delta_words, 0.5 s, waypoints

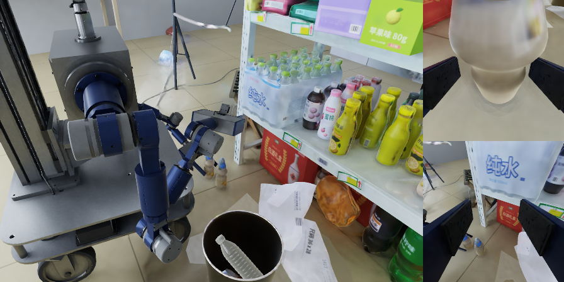R 77 517 913, 43 33 84, 89 0 -45, 55. L -11 947 1134, 69 50 -53, -62 1 -79, 86. Camera 998, 0 56 83, 100 0 0

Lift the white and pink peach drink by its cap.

R right 0 close 1 L left 41 up 61 away 30 tipaway 0
